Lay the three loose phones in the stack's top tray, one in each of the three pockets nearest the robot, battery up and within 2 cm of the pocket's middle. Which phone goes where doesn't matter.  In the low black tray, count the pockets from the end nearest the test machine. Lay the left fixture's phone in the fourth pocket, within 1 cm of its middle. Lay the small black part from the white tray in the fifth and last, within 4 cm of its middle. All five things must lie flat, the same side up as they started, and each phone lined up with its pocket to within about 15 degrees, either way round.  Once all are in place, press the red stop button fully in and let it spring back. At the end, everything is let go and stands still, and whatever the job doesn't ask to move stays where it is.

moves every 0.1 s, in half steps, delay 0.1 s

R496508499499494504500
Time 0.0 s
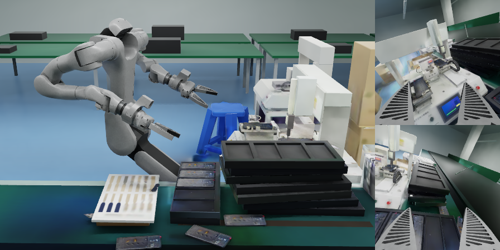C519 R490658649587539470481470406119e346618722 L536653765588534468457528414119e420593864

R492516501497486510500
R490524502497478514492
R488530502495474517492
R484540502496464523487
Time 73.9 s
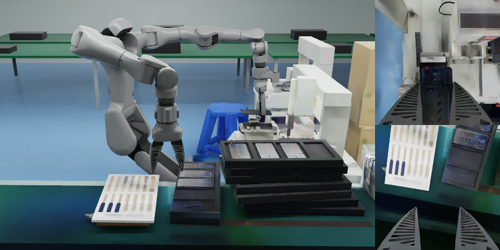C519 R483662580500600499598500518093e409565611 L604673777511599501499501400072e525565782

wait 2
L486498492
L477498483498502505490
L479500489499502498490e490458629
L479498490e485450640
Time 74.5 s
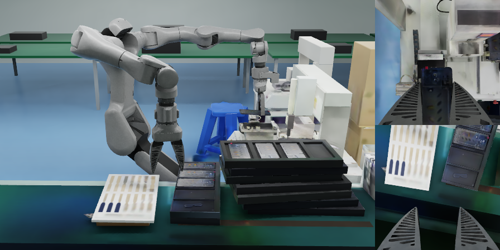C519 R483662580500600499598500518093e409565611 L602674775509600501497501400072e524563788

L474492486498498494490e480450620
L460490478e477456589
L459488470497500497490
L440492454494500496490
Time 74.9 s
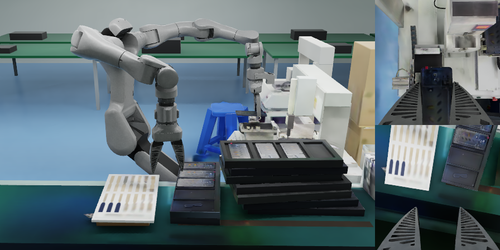C519 R483662580500600499598500518093e409565611 L595673771511599500498501400072e521557805

L420494440494500496490
L409496427495502498490e475464541
L408500419495502498490e480464520
L416496405493504494490
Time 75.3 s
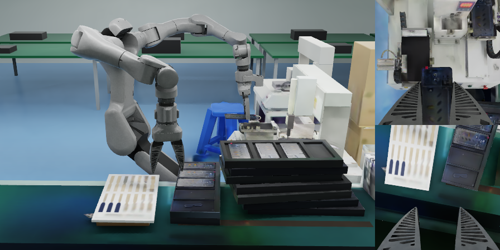C519 R483662580500600499598500518093e409565611 L577674758513599498497498400072e517552814

L416504403493504494490
L415516408494502496490
L416520405494502496490
L415522401495504498490
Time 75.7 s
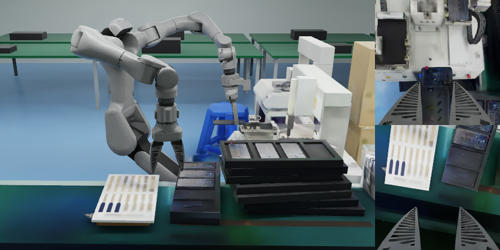C519 R483662580500600499598500518093e409565611 L561676739517598493496494400072e517550812

L414526399495504498490e518500440
L415528397494504496490e521504430
L415528397496504495490
L413528397495504498490
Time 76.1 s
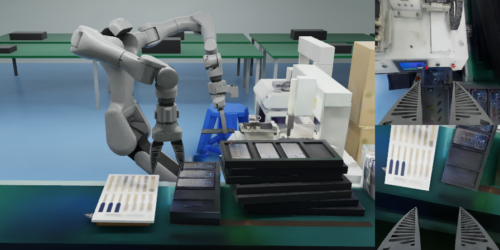C519 R483662580500600499598500518093e409565611 L545681719520598490495491401072e520551800

L412530398495506498490
L413530397495506498490
L412530394495504498490e511556407
L419532389495504498490e505564404
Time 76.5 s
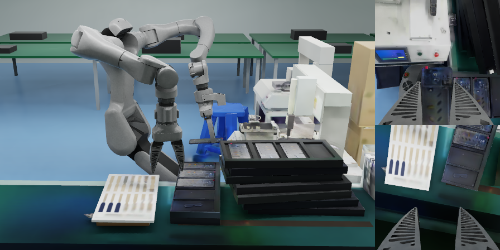C519 R483662580500600499598500518093e409565611 L530685699522596486492487401072e522556782

L424538391496504499490
L440532383495504498490
L452526375494504496490
L467524369494504496490
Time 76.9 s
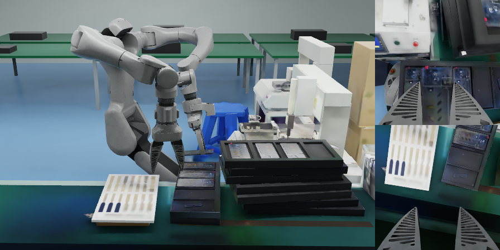C519 R483662580500600499598500518093e409565611 L519691677524596483491484402072e520567763

L476522366495504498490e457552405
L487520366495506498490e451554412
L491524369496506499490
L496522374497504497490
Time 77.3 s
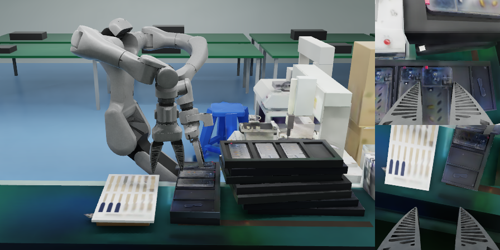C519 R483662580500600499598500518093e409565611 L519695652525595480489482402071e510575745

L496518374495504498490
L490512397496504499490e430548436
L489508423e440544454
L486514467
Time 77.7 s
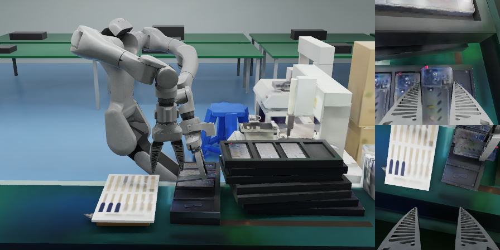C519 R483662580500600499598500518093e409565611 L521697632527594477488480403071e499582732

L487508488
L493500494
L496498495
L496498495
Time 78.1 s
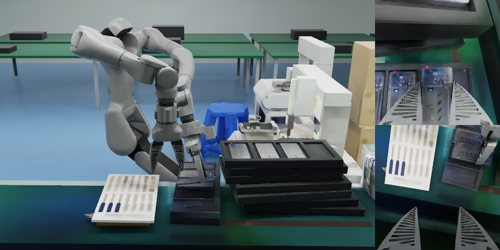C519 R483662580500600499598500518093e409565611 L519699631526594477488480403071e495584730

L497500497
hold
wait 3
L499514498
L499530498
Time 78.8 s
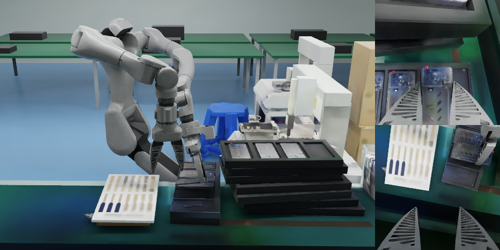C519 R483662580500600499598500518093e409565611 L519699630526594477487480403071e494585730

L499538498
L497538499e489532498
L497534499e491530499
L494538507
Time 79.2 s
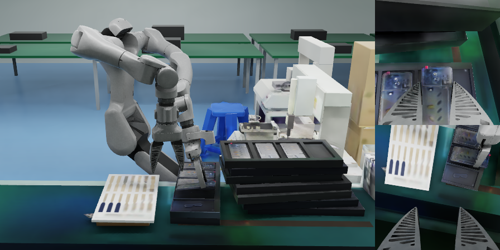C519 R483662580500600499598500518093e409565611 L519706630527594477487480403071e492589729

L495524504
L499514503
L498508505
L495504508
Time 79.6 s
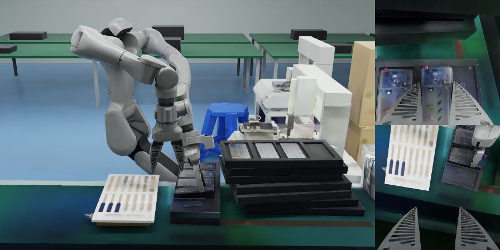C519 R483662580500600499598500518093e409565611 L518709630526594477487479403071e491592729

L499502509
L503502509
L507502506
L506502504
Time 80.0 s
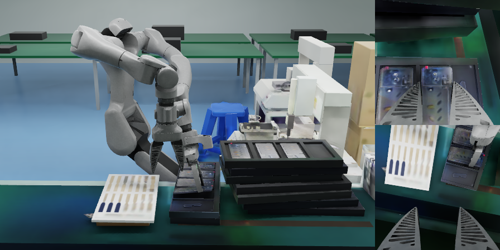C519 R483662580500600499598500518093e409565611 L517709631525594476487479403071e492592729

L506502504
L503502503
L503500503
hold
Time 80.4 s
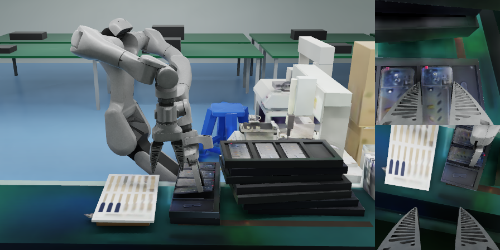C519 R483662580500600499598500518093e409565611 L517709631526594477487480403071e492592730

hold
L503500501498500501514
hold
L502500499500500500496
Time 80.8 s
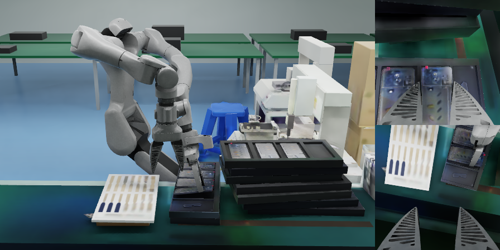C519 R483662580500600499598500518093e409565611 L518709632526594477487479403082e493592730

L499500496500500500490
L495500498501502502495
hold
hold
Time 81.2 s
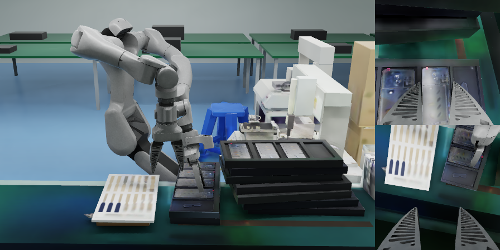C519 R483662580500600499598500518093e409565611 L518709632526594477487480403071e493592730

hold
hold
hold
hold
hold
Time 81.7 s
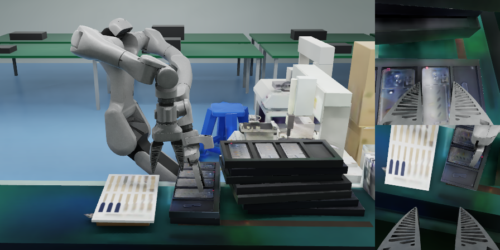C519 R483662580500600499598500518093e409565611 L518709631525594477487480403071e493592730

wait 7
L500500500500500500508
L500500500500500500508
L500500500500500500505
hold
hold
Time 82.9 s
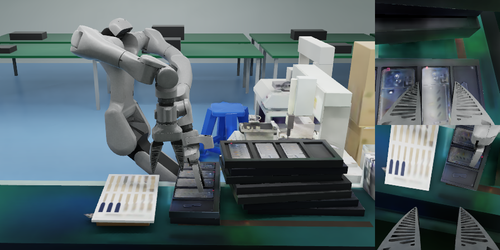C519 R483662580500600499598500518093e409565611 L518709631525594477487480403078e493591730

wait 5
L500484500
L500466500
L506442517499498498496
L509424531
L522438573502498495480
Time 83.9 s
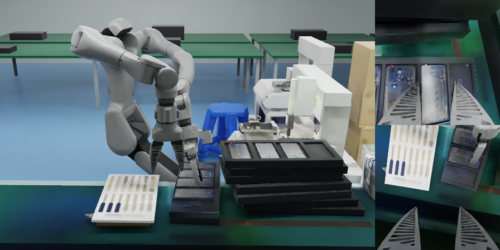C519 R483662580500600499598500518093e409565611 L515700633524594476487479403073e500585734

L528458605502498495483
L525474627502496495474
L525478632502494495483
L526484635505496496475
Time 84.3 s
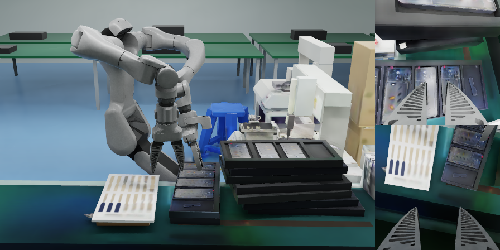C519 R483662580500600499598500518093e409565611 L517694655526594478487480403035e513574748

L530486634505496496485
L547498630505494492481
L560506623507492489490
L576522604510490488489
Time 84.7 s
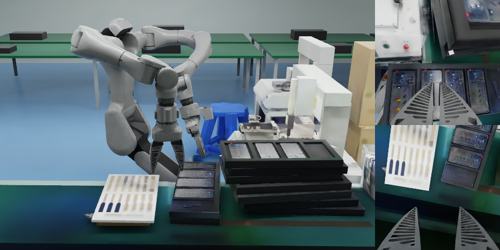C519 R483662580500600499598500518093e409565611 L524694681531593482489485402004e520569762

L591534586512490487500
L605546566513488484500e496502489
L609552554515488484500e492512471
L591562535512492485500
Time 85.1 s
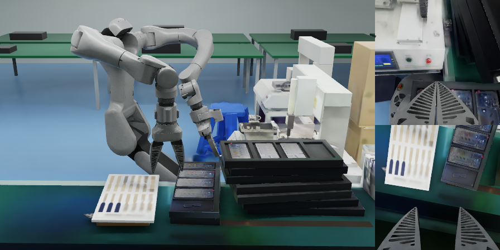C519 R483662580500600499598500518093e409565611 L544702695541591494496495400000e521571764

L570580528510494488500
L537584519507498495500
L515578505
L504546505
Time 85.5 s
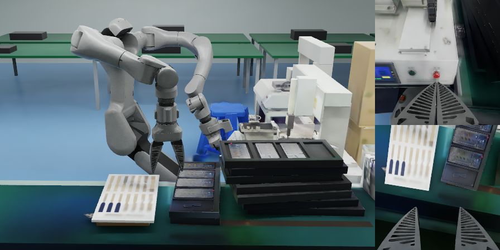C519 R483662580500600499598500518093e409565611 L554717698546589499498499400000e519578759

L498520505
L499504503
hold
hold
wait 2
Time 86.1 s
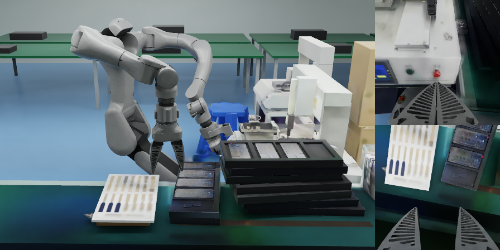C519 R483662580500600499598500518093e409565611 L554719699545589499498500400000e519582758

hold
L508512499501498497500
L518524498
L521526499
L519522499
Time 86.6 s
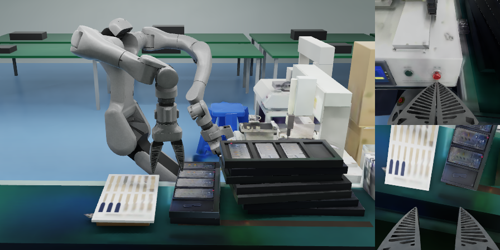C519 R483662580500600499598500518093e409565611 L557723699547589500499500400000e518584757

L515516501
L513512500
L509508501
L506504500
